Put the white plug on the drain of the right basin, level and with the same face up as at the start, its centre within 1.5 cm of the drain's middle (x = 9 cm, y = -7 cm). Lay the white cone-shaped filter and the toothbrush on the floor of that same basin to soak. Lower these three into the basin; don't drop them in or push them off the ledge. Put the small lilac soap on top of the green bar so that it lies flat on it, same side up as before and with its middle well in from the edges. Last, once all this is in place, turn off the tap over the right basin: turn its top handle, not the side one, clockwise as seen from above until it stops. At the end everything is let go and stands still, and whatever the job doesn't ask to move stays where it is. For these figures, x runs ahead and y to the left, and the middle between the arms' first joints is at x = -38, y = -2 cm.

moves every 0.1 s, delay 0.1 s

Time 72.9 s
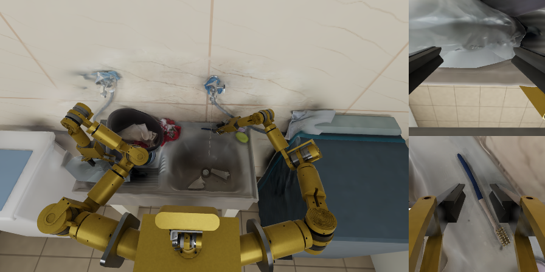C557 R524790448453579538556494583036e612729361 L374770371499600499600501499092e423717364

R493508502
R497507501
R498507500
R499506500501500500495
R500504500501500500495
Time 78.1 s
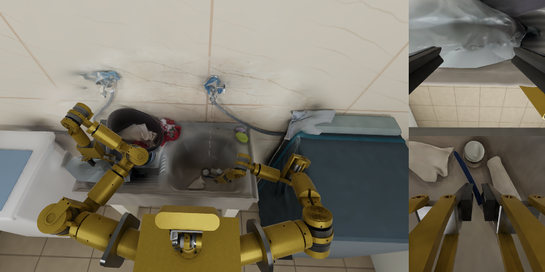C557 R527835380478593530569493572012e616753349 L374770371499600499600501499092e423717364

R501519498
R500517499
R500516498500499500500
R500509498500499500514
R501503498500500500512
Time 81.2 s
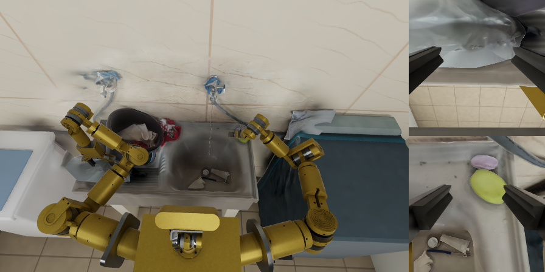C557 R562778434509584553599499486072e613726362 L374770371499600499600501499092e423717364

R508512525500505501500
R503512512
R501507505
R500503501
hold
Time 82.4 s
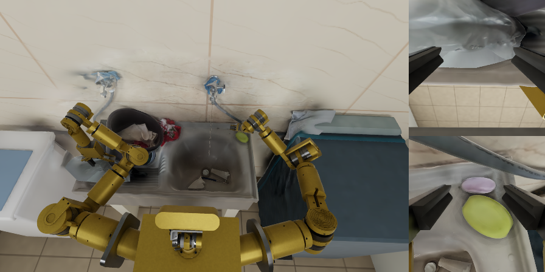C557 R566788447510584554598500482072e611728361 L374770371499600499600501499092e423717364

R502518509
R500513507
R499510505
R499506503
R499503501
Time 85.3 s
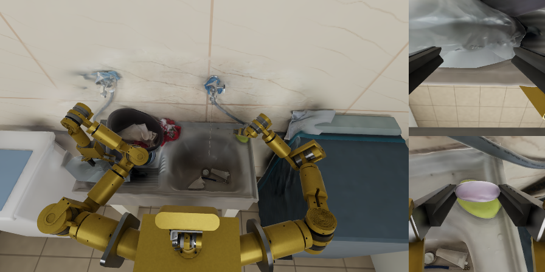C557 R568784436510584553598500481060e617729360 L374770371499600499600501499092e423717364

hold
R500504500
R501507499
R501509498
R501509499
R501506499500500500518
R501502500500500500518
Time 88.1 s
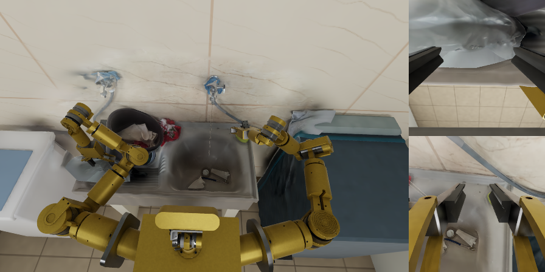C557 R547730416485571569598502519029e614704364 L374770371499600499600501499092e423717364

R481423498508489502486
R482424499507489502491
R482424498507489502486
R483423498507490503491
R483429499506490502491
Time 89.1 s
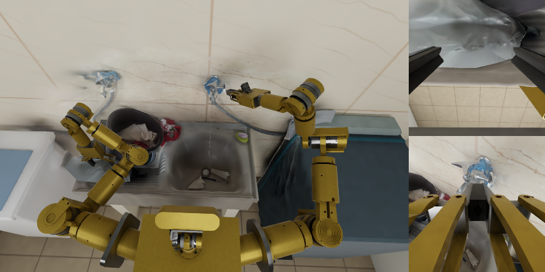C557 R530676422461558572588500547000e607676359 L374770371499600499600501499092e423717364

R495501506
R498501501
hold
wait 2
R499502506
R499504513
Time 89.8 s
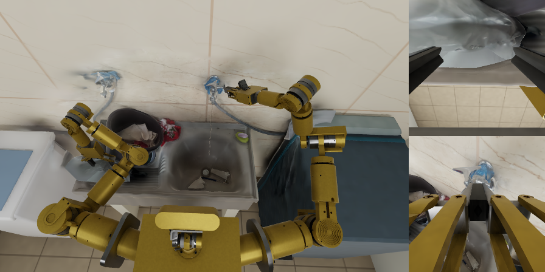C557 R529676424461557572588500547000e605676359 L374770371499600499600501499092e423717364

R497507521
R496509527
R493511523
R490512517
R488511506
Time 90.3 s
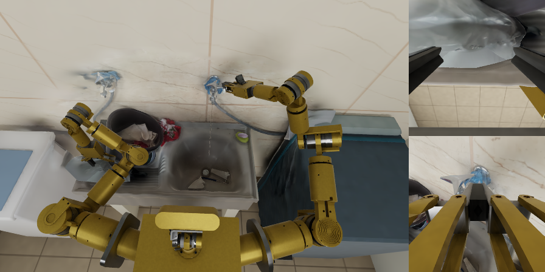C557 R526680436461557572588500547000e603679360 L374770371499600499600501499092e423717364

R489509498
R489504490
R488502485
R485500485
R482499487
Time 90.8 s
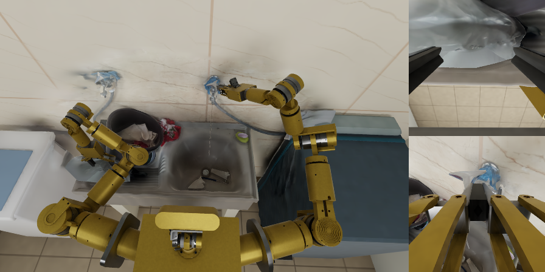C557 R519682431462558572588500547000e598680360 L374770371499600499600501499092e423717364

R479500492
R478500495
R478500500
R479500504
R481501509
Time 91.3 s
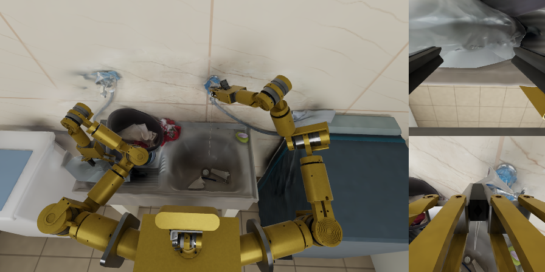C557 R510682431462558572588500547000e592678358 L374770371499600499600501499092e423717364

R483501513
R489501514
R493501514
R497500512
R499500509
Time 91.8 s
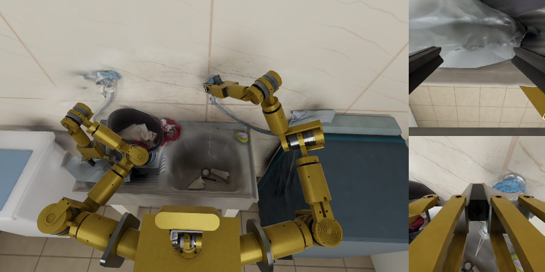C557 R505683439462558572588500547000e586677357 L374770371499600499600501499092e423717364

R501500508
R501500508
R501500505
R501500502
hold
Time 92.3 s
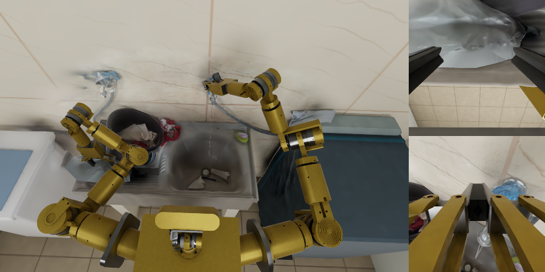C557 R504683441461558571588500548000e586676356 L374770371499600499600501499092e423717364

hold
R500493499
R499487498
R506482488501500500516
R512480478501500501516
R522485471501500501540
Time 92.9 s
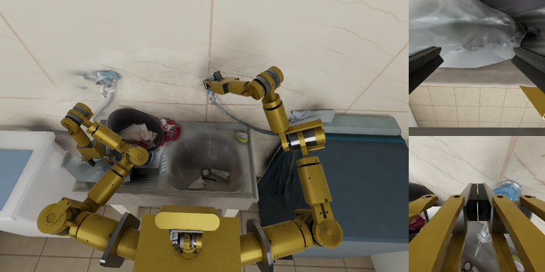C557 R507677436461558572588500547012e587673356 L374770371499600499600501499092e423717364

R528490467500500500533
R530492468500501500540
R528492469501501500532
R521494477501500500532
R514495486501500500519
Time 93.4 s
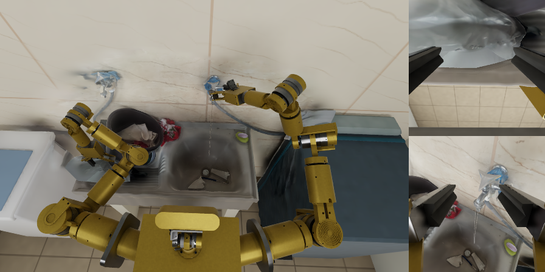C557 R519674419462558572588500547070e596672357 L374770371499600499600501499092e423717364

R507497494500500500509
R502499499
hold
hold
hold
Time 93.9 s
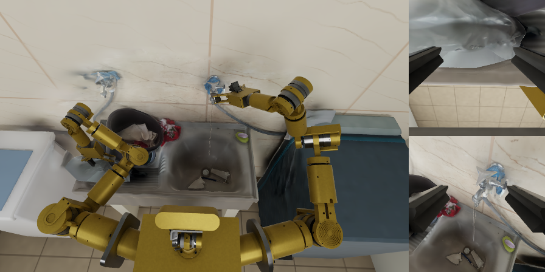C557 R521673418462558572588500547079e598672357 L374770371499600499600501499092e423717364

hold
hold
hold
hold
hold
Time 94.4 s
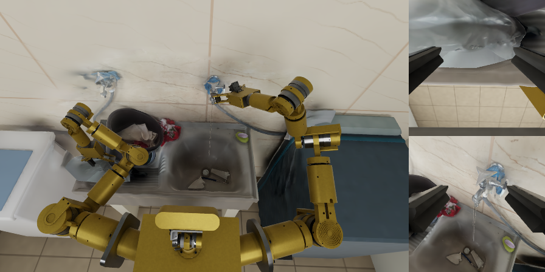C557 R521673418462558572588500547079e598672357 L374770371499600499600501499092e423717364

hold
hold
hold
hold
hold
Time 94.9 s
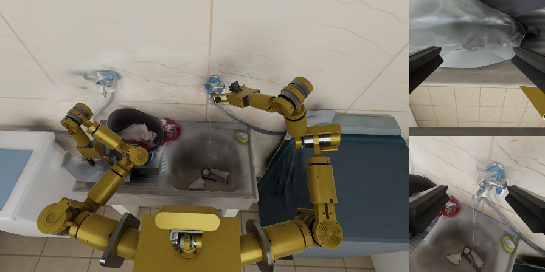C557 R521673418462558572588500547079e598672357 L374770371499600499600501499092e423717364

done
